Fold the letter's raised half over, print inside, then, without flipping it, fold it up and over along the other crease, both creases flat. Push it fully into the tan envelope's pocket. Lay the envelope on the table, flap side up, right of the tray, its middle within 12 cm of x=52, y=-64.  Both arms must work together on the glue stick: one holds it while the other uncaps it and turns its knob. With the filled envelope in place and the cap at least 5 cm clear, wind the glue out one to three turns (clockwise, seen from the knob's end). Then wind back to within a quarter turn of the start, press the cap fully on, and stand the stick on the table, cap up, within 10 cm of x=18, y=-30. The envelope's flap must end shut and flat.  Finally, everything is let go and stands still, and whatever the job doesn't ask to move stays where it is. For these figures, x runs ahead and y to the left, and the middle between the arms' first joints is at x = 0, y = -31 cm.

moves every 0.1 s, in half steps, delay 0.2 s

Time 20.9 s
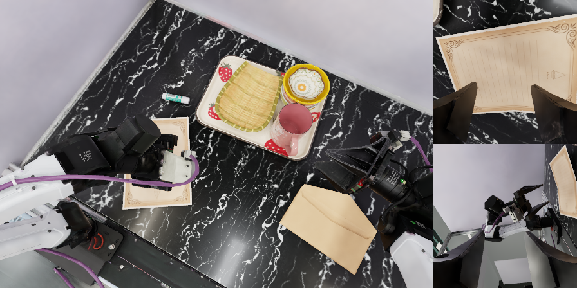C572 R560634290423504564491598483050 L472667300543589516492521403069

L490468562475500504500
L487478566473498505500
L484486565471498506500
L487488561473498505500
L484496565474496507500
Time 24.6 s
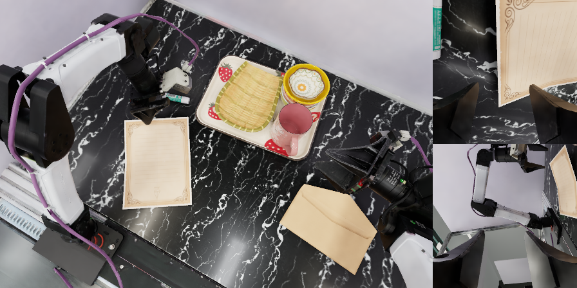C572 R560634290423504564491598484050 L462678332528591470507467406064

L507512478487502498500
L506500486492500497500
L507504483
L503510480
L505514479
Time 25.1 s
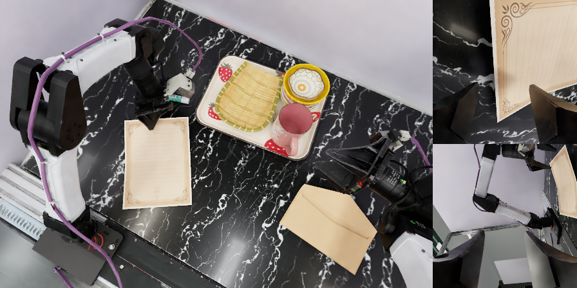C572 R560634290423504564491598484050 L463682330529588463506460409064

L507514483
L510510488
L511510487
L508506489
L508500494
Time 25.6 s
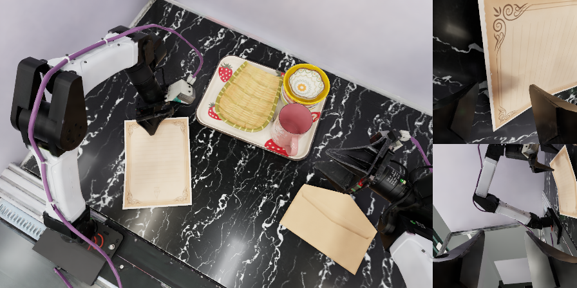C572 R560634290423504564491598484050 L464686327528587461505458410064

L507496496
L507496496
L507496496
L507496496
L507496496
L505496497
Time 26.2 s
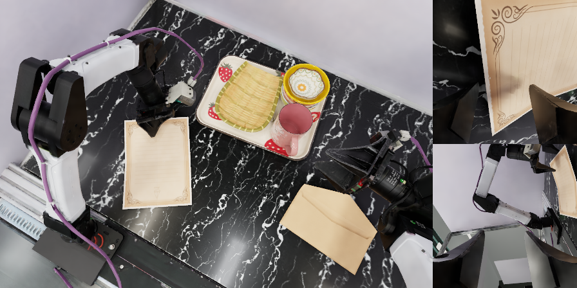C572 R560634290423504564491598484050 L464687326528588461506458410064

L502496499
L500496500
L500496500
L500496500
L500496500
L500496500
L500496500
L500496500
L500496500
L500496500
L498496501501500502460
L499496503501500502460
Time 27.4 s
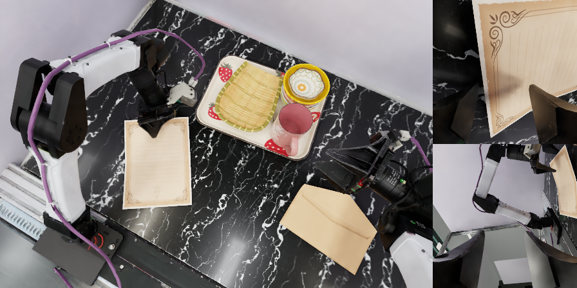C572 R560634290423504564491598484050 L465687326529588461506458410064

L497490504501500502460
L498484505503500501474
L497472504503502501476
L498466513505504502479
L498464510507504501482
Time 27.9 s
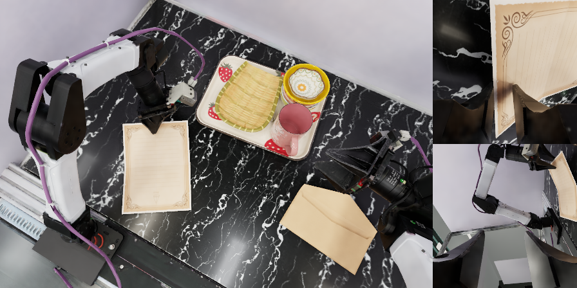C572 R560634290423504564491598484050 L465683323529586459508455411019

L500464509508504503484
L499464503510504502487
L501464502510504502488
L499466498512504501490
L500468496512504501492
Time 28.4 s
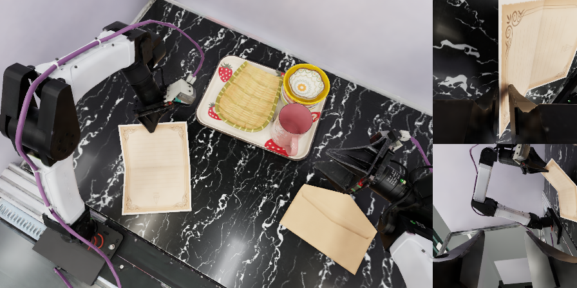C572 R560634290423504564491598484050 L465675320529586457508453412009

R505502504 L500474491510504502494
R509504509 L499480485508504503500
R509504509 L499488480506504503500
R507500510 L497490477506502503500
R506492508 L504478478510502502500
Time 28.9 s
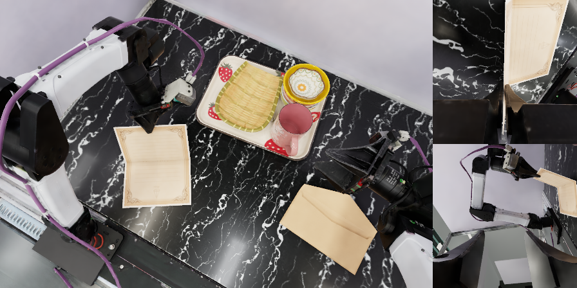C572 R560635291423504564490598482050 L466667314530587460506456410001

R507486505 L509464479515504499500
R507486505 L518444482521504498500
R505486506 L520434483525506496500
R505488506 L522428482529506496500
R506490503 L523426483531506495500
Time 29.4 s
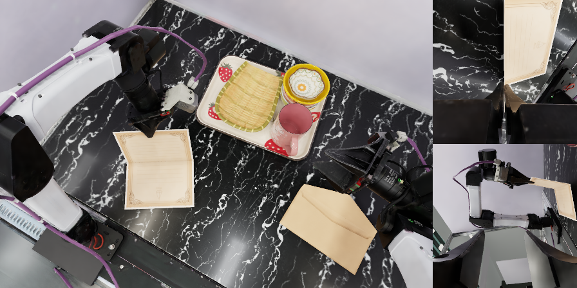C572 R560635291423504564490598482050 L469658309532589467501465406001

R504496503 L515446494525502500500
L519444497529502499500
L524440499531502499500
L524442499533504498500
L530430498539504493500
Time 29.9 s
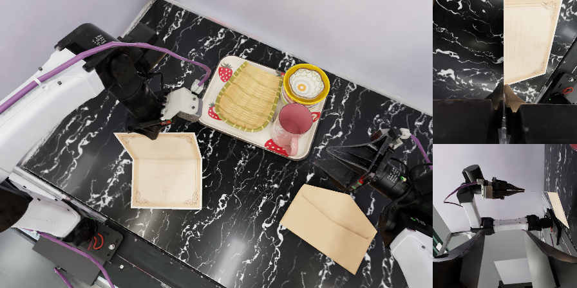C572 R560634292423504564491598484050 L474646304536591479494479402001

L530426498541502492500
L530436505537500494500
L539432506543502491500
L543432509546500489500
L540444515542498489500
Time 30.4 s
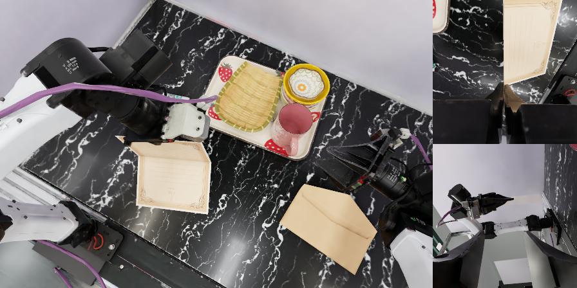C572 R560634292423504564491598483050 L480633296541591494485500401001

L546436514547500487500
L550430514552498482500
L562428510560500480500
L568424505562502476500
L568428509563498474500
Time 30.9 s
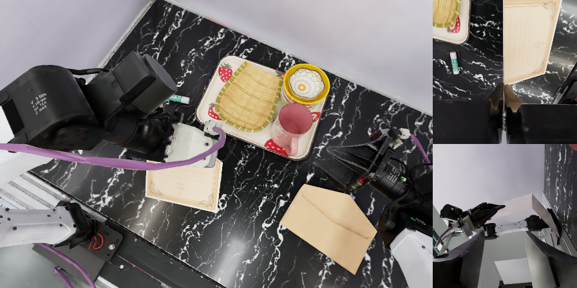C572 R560634292423504564491598483050 L487623289547588511476524406001

L569438511562496472500
L571452510562494472500
L573464509562494472500
L575470510561492470500
L577472509562494467500
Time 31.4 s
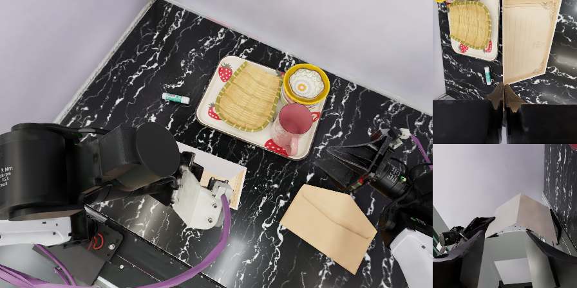C572 R560634292423504564491598483050 L496617282558577527471551419001

L578476506563494465500
L579476504565496464500
L579480499564496462500
L580480497563496460500
L573482498559496458500
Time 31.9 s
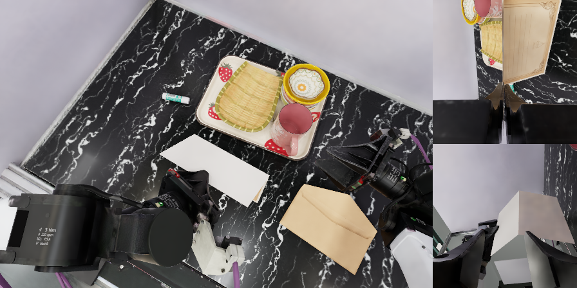C572 R560634292423504564491598483050 L507623275569558543470577444001

L567476499553496459500
L557470501545494461500
L545458508531490465500
L539464506527488470500
L533474507523488474500
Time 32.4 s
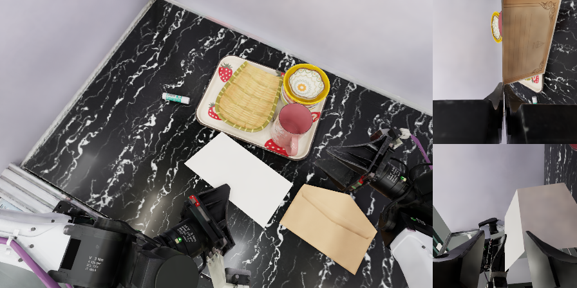C572 R560634292423504564491598483050 L515627271578538549477591466001

L530488505523490479500
L525494505520490483500
L522490504518490484500
L521488505518490482500
L520490503516490483500
